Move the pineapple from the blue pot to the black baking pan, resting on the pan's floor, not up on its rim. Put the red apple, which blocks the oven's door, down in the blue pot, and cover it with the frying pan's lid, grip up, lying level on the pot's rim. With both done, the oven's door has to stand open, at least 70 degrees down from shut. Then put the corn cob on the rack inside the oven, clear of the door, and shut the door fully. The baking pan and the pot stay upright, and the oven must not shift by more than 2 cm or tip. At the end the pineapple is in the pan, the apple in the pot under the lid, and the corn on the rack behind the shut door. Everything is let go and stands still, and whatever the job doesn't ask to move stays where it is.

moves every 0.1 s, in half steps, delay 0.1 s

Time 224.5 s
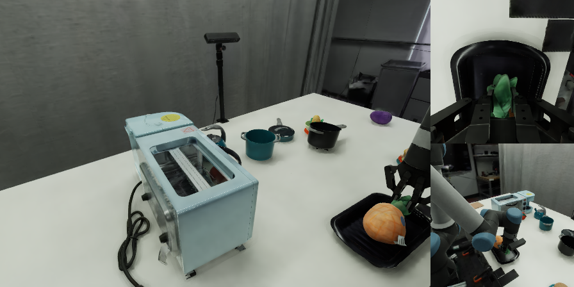C531 R617614358483597484555496416020

R500520500
R500518500
R500510500500500500540
R500506500500500500540
R500500500500500500540
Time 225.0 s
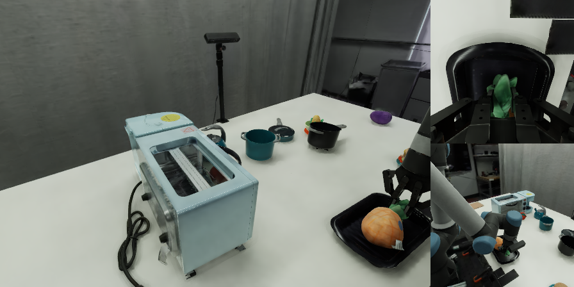C531 R617618358483597484555496416025

R500500500500500500533
R500488500500500500538
R500476500500500500526
R500466502500500500516
R500472504
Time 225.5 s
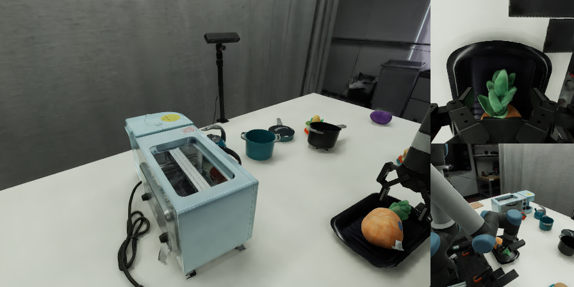C531 R617616358483597484555496416078

R502470504500500500505
R502468504
R500462506
R500468506
R500468506
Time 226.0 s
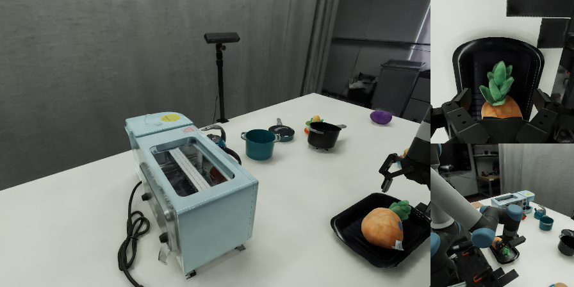C531 R617609357483597483555495416085

R500466504
R500462506
R500472504
R500486506
R500494504
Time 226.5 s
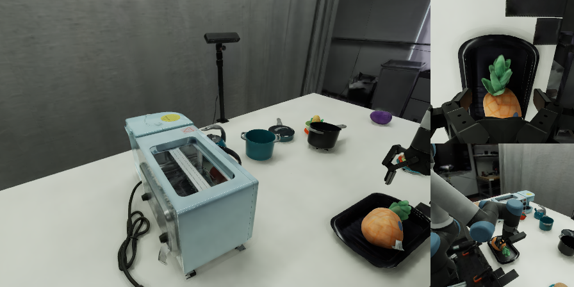C531 R617603358483597483555495416085

R500496504
R500496504
R500496504
R500496504
R500498502
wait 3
R496498508
R481490531
R455482564502502500500
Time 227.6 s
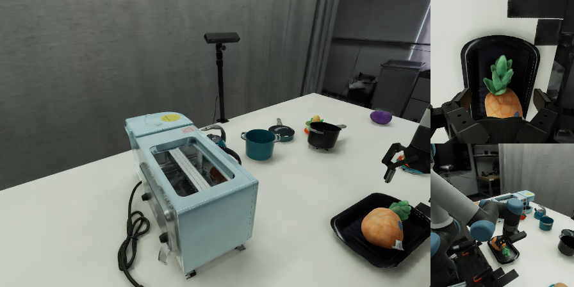C531 R616602359483597484555496416085

R424476597502504500500
R393474617504508500500
R358474630502508500500
R324478630502510500500
R292486623502508500500
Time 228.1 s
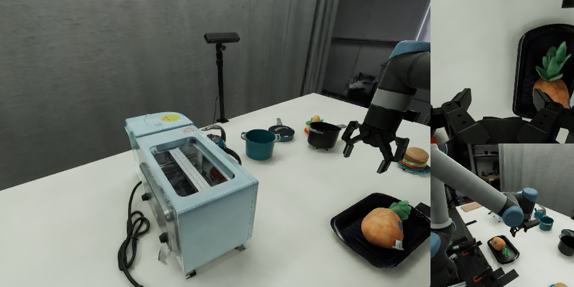C531 R594596383482598487551498414085

R267496602502510502500
R250506577500508504500
R246514547498508504500
R255520521498508504500
R278524496498508504500
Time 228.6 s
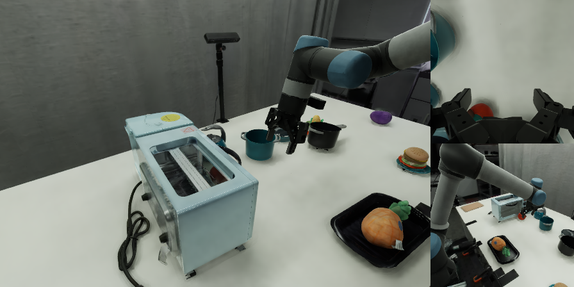C531 R541595402479597490545500411085

R313526482498506504500
R357524476
R411520482498502502500
R462512490
R492508498
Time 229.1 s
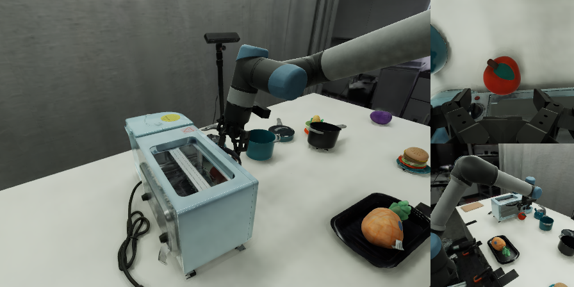C531 R506599399476597490542500409085

R500506500
R500506500
R502506498
R500506498
R500504500
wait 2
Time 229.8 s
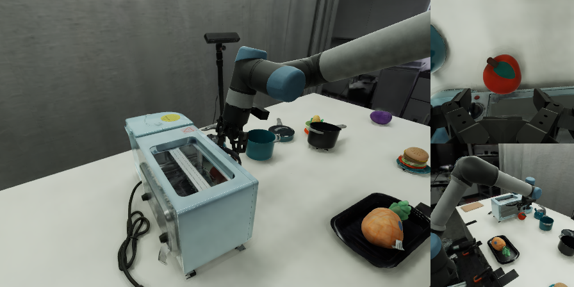C531 R506600399476597489542500409085

hold
R498514500500496500500
R496524500500492500500
R494534502500488500500
R496520502500492500500
R494520500500494500500
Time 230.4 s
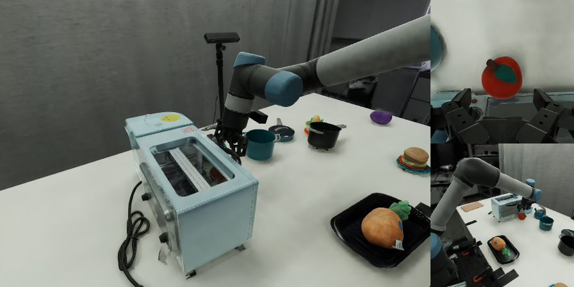C531 R505604399477597488546500411085

R494522500500496500500
R490532500500494500500
R492522500
R492522498
R492524498
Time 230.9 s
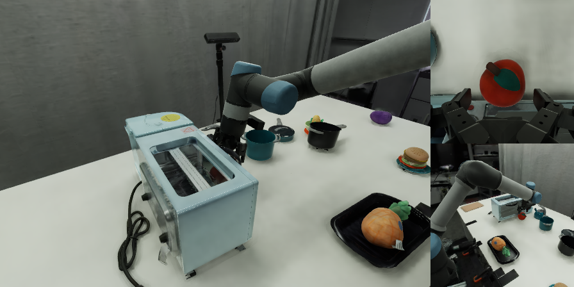C531 R504609399478597487549499413085

R492532496
R492526496
R494520496
R496516496
R496516496
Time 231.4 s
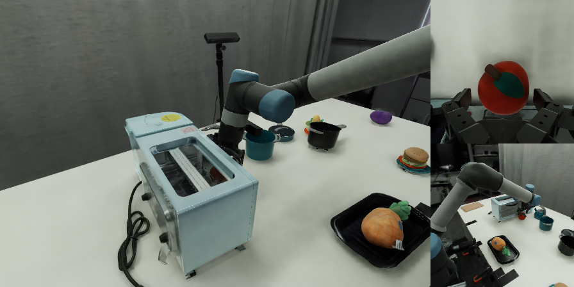C531 R503614398477597487549500413085

R498512496
R498506496
hold
hold
R500502498500498500460
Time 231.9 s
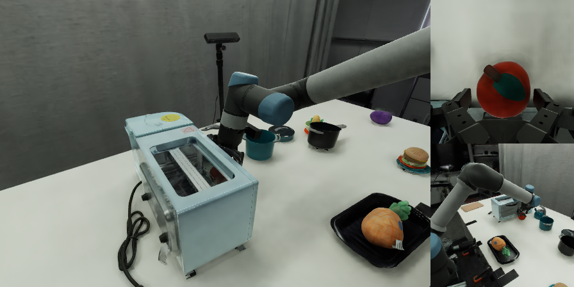C531 R502616398477597487549500413085

R500502498500498500460
R500502498500500500460
R500502500500500500460
R500500500500500500460
R500500500500500500460
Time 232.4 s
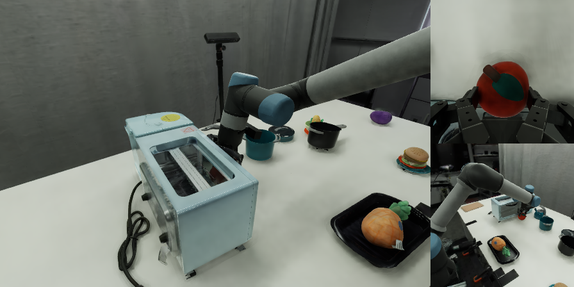C531 R502616398477597487549500413062

R504488502500500500460
R506476504
R508470504
R508466508
R509464512
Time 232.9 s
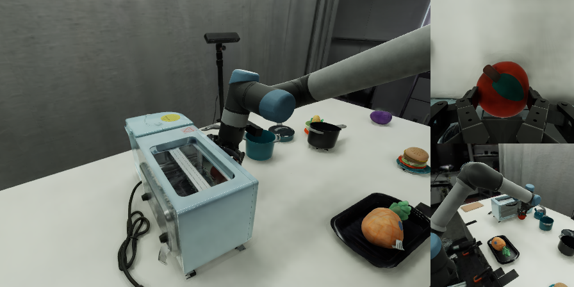C531 R503614398478597486550499413062

R511462515
R511460515
R511458517
R511460517
R511460519
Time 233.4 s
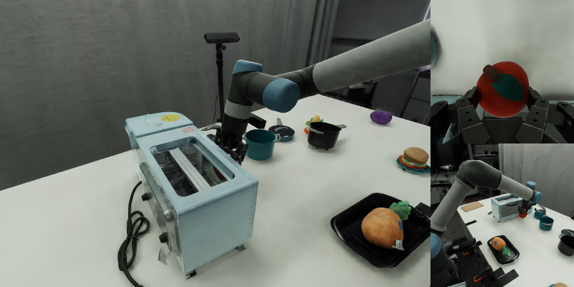C531 R506608399478597486550499413062

R511460519
R509462516
R505474512
R502482508
R500486508
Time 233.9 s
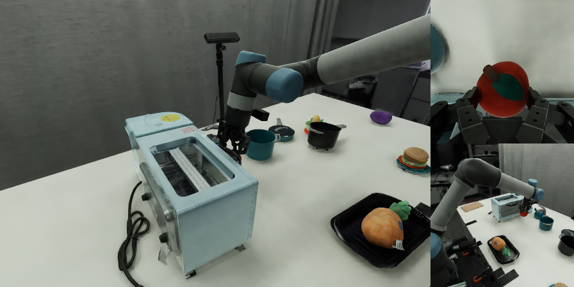C531 R508603401478597486550499413062

R500486508
R500488506
R500492504
R500494502
hold
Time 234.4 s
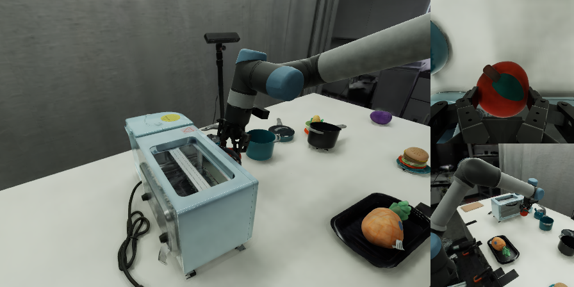C531 R507602402478597487550500413062

hold
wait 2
R532484555500508500490
R611448673500526500490
R694414769500542500490
R653440697500532500490
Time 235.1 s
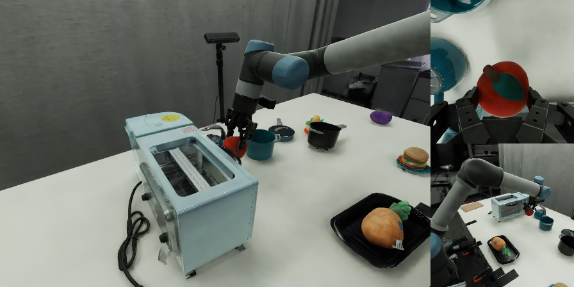C531 R519595420476597489541500409062

R617462625498522500490
R544494542498508498490
R535494534
R500510498
R500510500
